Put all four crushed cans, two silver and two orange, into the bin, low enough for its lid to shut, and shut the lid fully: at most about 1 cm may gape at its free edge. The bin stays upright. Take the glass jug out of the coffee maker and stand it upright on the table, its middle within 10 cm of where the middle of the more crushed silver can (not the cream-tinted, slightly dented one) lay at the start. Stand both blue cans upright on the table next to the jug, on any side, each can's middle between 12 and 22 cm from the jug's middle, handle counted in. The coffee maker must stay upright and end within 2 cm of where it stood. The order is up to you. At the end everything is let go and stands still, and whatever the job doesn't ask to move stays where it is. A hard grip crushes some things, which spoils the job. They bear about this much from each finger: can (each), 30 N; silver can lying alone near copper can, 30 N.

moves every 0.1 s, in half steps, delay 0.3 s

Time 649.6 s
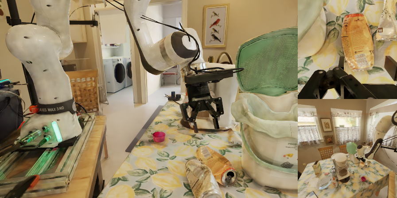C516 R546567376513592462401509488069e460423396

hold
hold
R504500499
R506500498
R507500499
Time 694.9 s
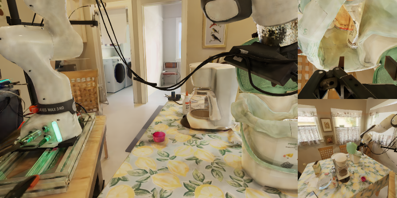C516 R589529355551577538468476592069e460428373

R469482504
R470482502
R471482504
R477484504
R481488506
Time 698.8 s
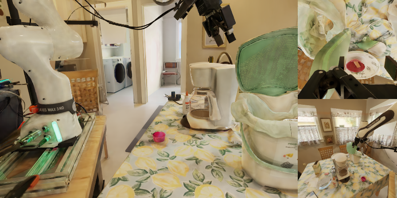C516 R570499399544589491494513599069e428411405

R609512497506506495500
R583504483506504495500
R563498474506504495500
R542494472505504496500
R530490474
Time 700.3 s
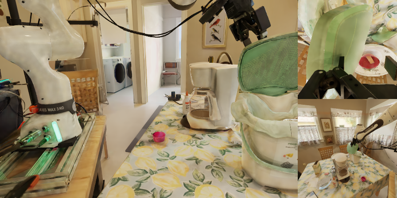C516 R586503383545589488499514599069e444415390

R501492483503498495500
R489478488502498493500
R477466489502498493500
R481466493499498493500
R487472498498498494500
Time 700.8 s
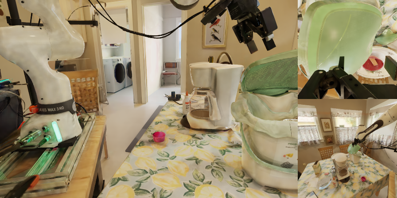C516 R585505377545589490498512599069e443415389

R495480504498498494500
R501488507
R505490506
R507490505
R505490503
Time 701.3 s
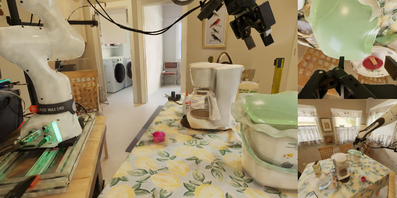C516 R582502376545589491498512599069e440414392

R503492503
R501494502
hold
hold
hold
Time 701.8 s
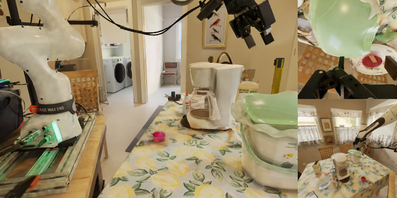C516 R582501376547588491497512599069e440413392

hold
hold
R496522517499500498470
R491542532498500494470
R486562547498498494472
R482574558498500494482
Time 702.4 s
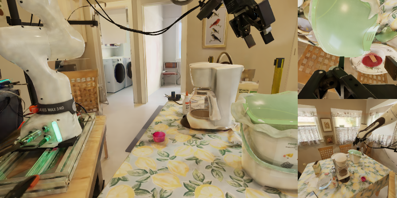C516 R582501377548587491497512599066e439413393

R483574560498500494491
R484574564499500493500
R486576563502500493500
R486578563505498493500
R486580563506498495500
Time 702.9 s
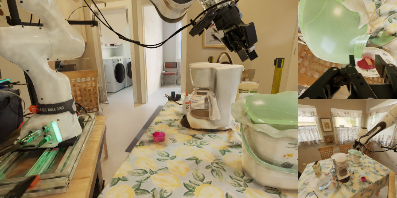C516 R578513386551585489495516599038e440413393

R484582564507496496500
R484580567507496496500
R483580568507496496500
R483580568509496498500
R481580567509494498500
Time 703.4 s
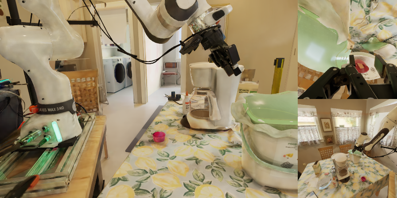C516 R573526397555583491492516598038e443415391

R480580568507494499500
R480580568507494499500
R484578567507494499500
R489578566509494498500
R490578565509494498500
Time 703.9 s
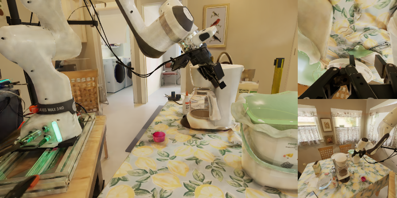C516 R566539409556583496486514598038e449417390

R493578562509494498500
R503560546509498498500
R513558539506500498500
R522554534505500496500
R523554533
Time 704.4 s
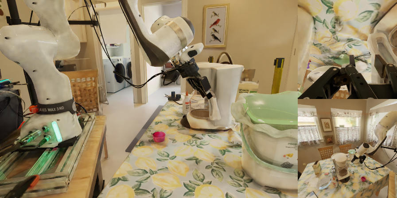C516 R559551419556583502481510598038e456421390

R522552528505500496500
R523546523
R524540516
R528536510
R529532509
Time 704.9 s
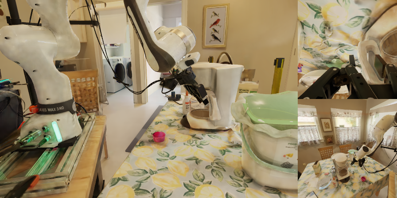C516 R559558425556583504479510597038e461424388

R529532509
R529532509503500497500
R529532509
R527528506
R524524506
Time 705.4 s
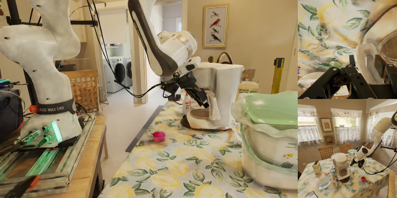C516 R560562426556583504479509597038e464427387

R520520504
R518516505
R518514505
R515514505
R511510504
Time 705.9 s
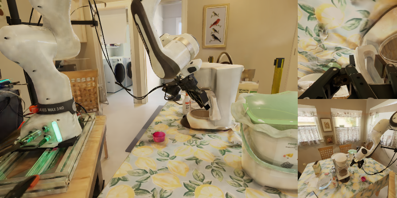C516 R562564426556582505479509597038e467429385

R505506503
hold
hold
hold
hold
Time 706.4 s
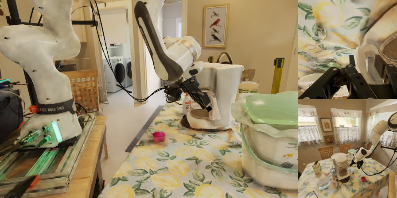C516 R564566426557582505480508598038e469431385

hold
hold
hold
hold
R499498498
R497498497
R497498497
R497498497
R497498497
R497498497
R497498497
R497498497
R497498497
R496500498
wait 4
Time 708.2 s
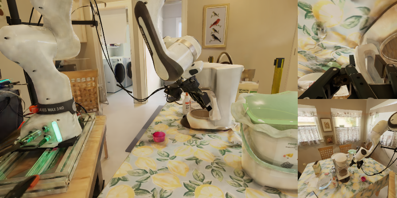C516 R564565427557582505479508598038e469431385

hold
R508504503502506499500
R516508510502512499500
R526510514503514500500
R530512519501512502500
R530512519503510503500
R532514515
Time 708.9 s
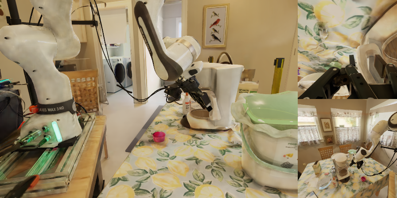C516 R565565426558581502484509598038e469430386

R532518509
R532520506
R529522506
R529524509
R530522511501496504500
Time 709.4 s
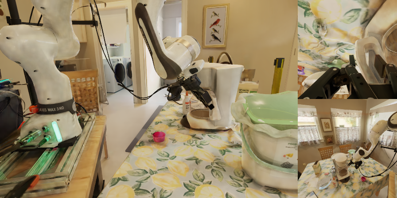C516 R568564428559581500490508599038e469431387

R526522512501496504500
R522522510501496504500
R518522508501496504500
R515522508501496504500
R515520508501496504500
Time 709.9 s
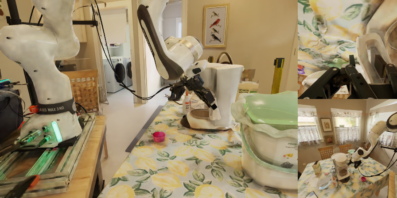C516 R571564428559581500490508599038e471432387

R512518508
R508514506
R504508505
hold
R500496503
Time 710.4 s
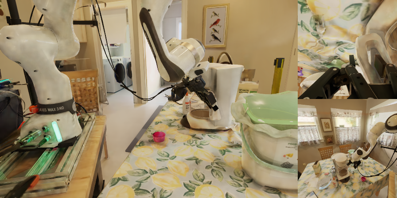C516 R572567429558582500489508599038e473434386

R498494501
R496494501
R496494501
R496494501
R497494500
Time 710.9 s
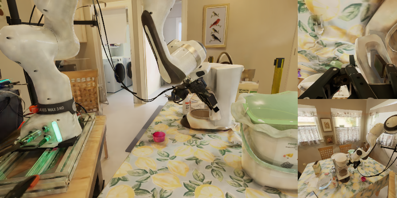C516 R573568429558582501488507599038e474436386

R496494498
R497494497
R497492500499498498500
R497488500
R497488500
R496492498
R495494497
R495498497
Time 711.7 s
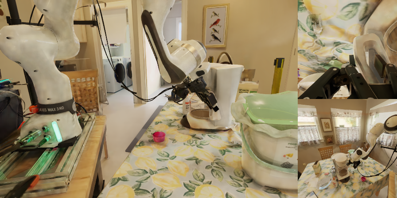C516 R573567430558582502487507599038e474435386

R493498495
R493498495
R493498495
R495498497
R495498497
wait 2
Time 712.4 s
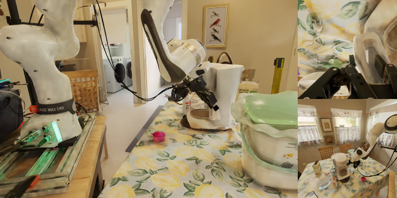C516 R573566430558581501487507599038e473435386

hold
hold
hold
R503504500500500500462
R504506499500500500462
R504506499500500500464
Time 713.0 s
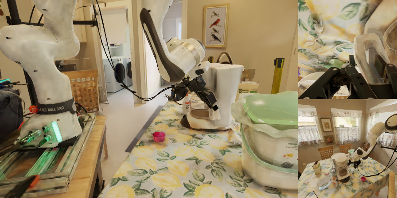C516 R572566429558582501487508599038e473434386

R506506500500500500474
R507504502500500500477
R507504502500500500477
R507504502500500500477
R507504502
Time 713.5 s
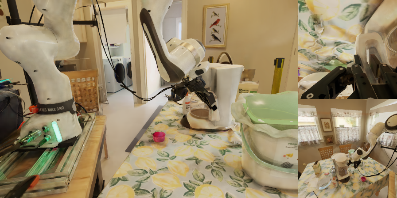C516 R572566429558582501487508599023e473434386

R507504502
R507504502
R507504502
R507504502
R507504502
R507504502
R507504502
R507504502
R507504502502502499516
R506504500502502499516
R506504500502502499516
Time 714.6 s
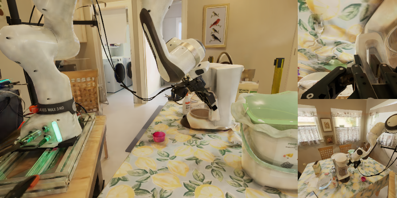C516 R572566429558582501486508599023e473434386

R504504502500500500509
R500504500
R496502501
R494500500
R494500500
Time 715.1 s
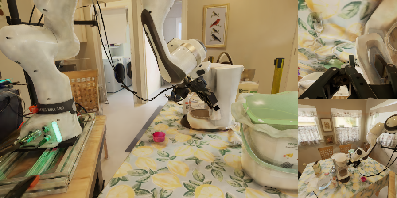C516 R574567429558582502487508599039e474435386

R496498498
R496498498
R496498498
R496498498
R497500497
R497502497
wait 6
R500498500502500499462
R500498500502502499462
R500498500503502500464
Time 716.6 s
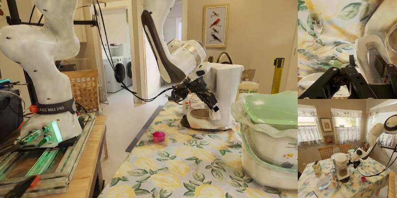C516 R573567429558582501486508599039e474436386

R502498499503502500473
R502498499503502500473
R502498499503502500473
hold
hold
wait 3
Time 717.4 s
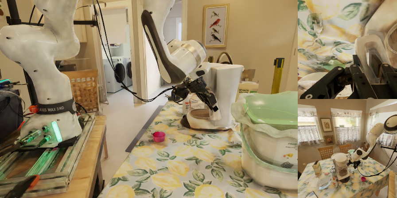C516 R573567430558582501486508599027e474435386

hold
hold
hold
hold
hold
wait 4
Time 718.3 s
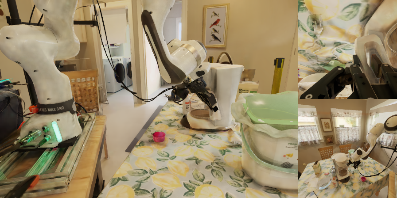C516 R573567429558582502487507599027e474435385

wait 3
R497494503
R491488505499498498490
R477486504499500498490
R464484502499504498490
R445486498499512498490
R429486495499520498490
R421484489497526497490
R413484483496528498490
R410482473496532498490
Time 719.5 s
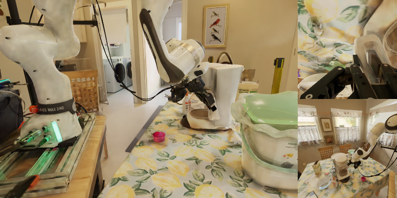C516 R569567429557582501490506599027e472433385

R407482464496536498490
R408482453496540498490
R407484446496542498490
R408484434497546497490
R409484426497548497490
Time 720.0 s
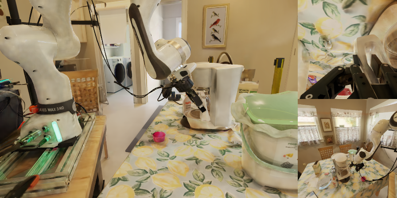C516 R557567426556582490508507599027e465427388

R430484442496536498490
R436484442496534498490
R444484445495532497490
R447484448496532495490
R452484454496528495490
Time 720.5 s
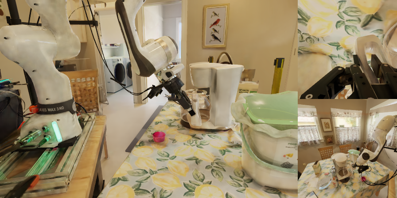C516 R545567416552582478530507595026e458422391

R463484466497520497490
R466484471497518497490
R471486473497518497490
R473486476497518497490
R475486477497516497490
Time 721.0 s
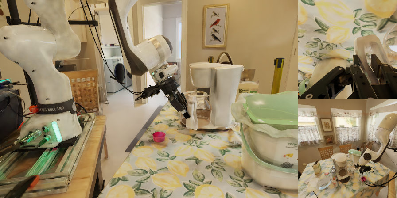C516 R539567410549582471543507590026e454420392

R475486477496516495490
R475486477495514497490
R475486477496514498490
R477486483497512497490
R482484486497510497490
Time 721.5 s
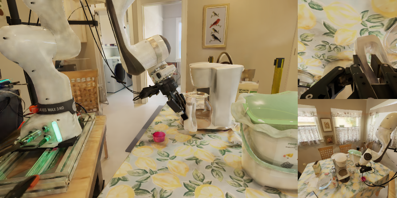C516 R536567406546582467549507587026e453419392

R485486489496508495490
R488486492496506495490
R486486493497506497490
R488486495497504497490
R489486496
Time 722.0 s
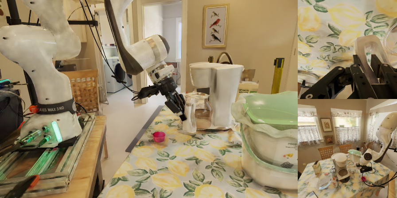C516 R535567405545582466552507585026e452418393

R493488498
R496492501
hold
hold
R503504503
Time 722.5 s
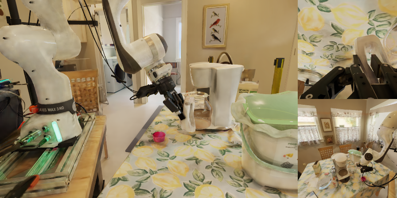C516 R534565404546581464554507584026e450417394

R503504503
R501504502
R503504500
R492506485500510500490
R482508470500518500490
R467512447498532501490
R455516430500540503490
R449516417501544502490
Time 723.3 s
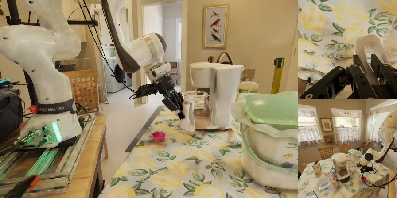C516 R533565403545581462557507582026e449417394

R448516410501546502490
R461510428500534500490
R461508428500536500490
R460508426500538500490
R467506438500530500490
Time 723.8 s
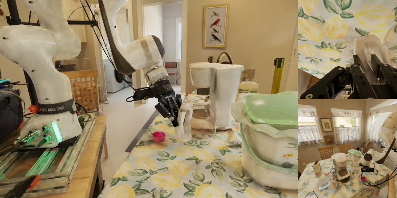C516 R525568390532581451576508564026e449417393

R466508431500534500490
R463510424502538499490
R469508437500530500490
R466512431501534502490
R464514425501538502490
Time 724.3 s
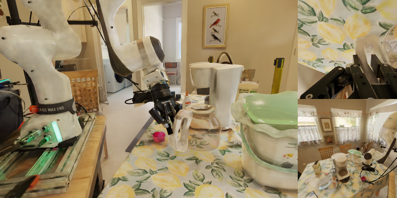C516 R519569378521581445589508545026e449417391

R471512440501530502490
R473516433501534502490
R472518426501540502490
R473520415503546503490
R477522413504544502490
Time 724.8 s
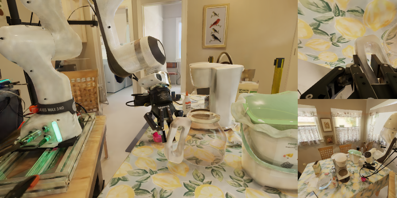C516 R513570366509580441597507525026e448417388

R486524432504534502490
R491532444503528503490
R493536456503524503490
R495538461503522503490
R498542470503516503490
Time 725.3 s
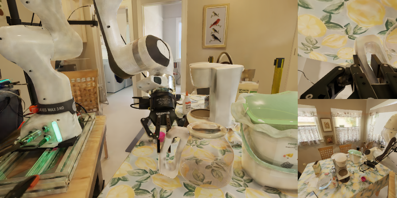C516 R508570352495581441600507500026e449418384

R500542479503510503490
R500542484503506503490
R501540486
R502534485
R505534485
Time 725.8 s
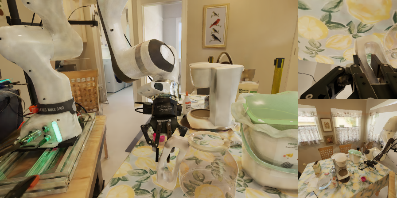C516 R507575349489581442599507490026e453421380

R505534485
R505530485
R504526486e525518489
R504520486e520514493
R506518489
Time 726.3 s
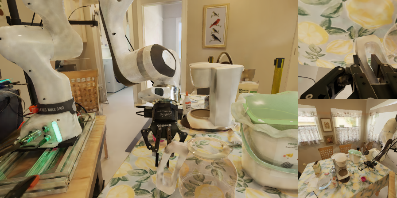C516 R507578349488581443599507489026e455423378

R508516493
R506516495
R505516493
R503512495
R503508497
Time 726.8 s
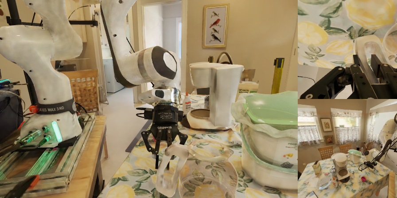C516 R507579348487581442599508489026e457424378

R498506501
R497506503
R495506504
R495506504
R495504504
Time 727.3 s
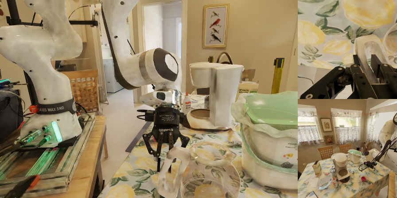C516 R508580346488581442599507490026e458425377

R497504505
R497504505
R497504505
R497504505
R497504505
R495504504
R495504504501500502514
R495504504501500502512
R495504504501500502512
R497500500501502502506
R500494494
R503488492
R503488492
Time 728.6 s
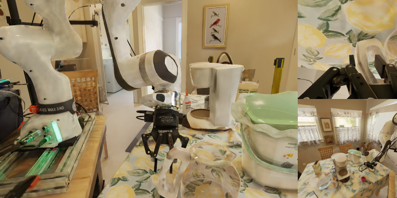C516 R507582348487581443599509490038e459425377

R505488493
R502490493
R499490496
R497492497
R496494498
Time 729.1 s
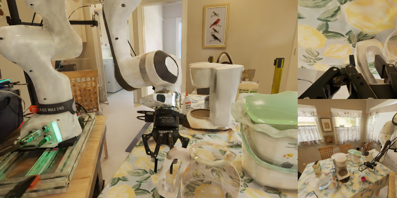C516 R507582347487582444599508489038e459425377

R496496498
R494498500
R494500502
R494500502
R497500503
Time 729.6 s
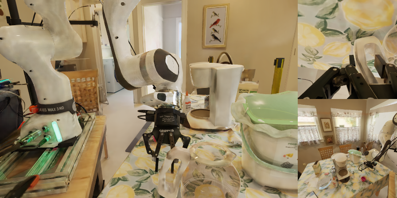C516 R508581347487581443599508489038e458425377

hold
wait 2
R503496513
R504494526
R504476544
R502458557
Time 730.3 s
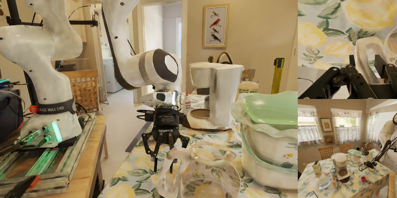C516 R507581347487581444599508489038e458424378

R500442558
R498430552
R496446532494498500500
R496464514
R494482502
